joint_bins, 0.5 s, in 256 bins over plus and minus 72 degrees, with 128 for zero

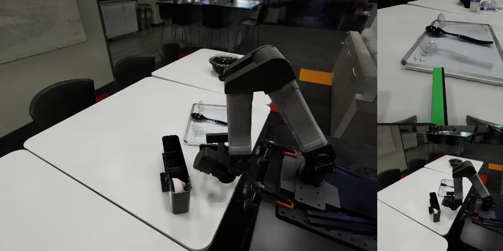R joints 19 128 29 34 65 62, 293 -46 28, 46 -80 -38, -87 -50 1, 74. Camera 152 490 591, 34 -74 -58, -90 -43 1

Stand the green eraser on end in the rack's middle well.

128 129 128 128 128 128 101
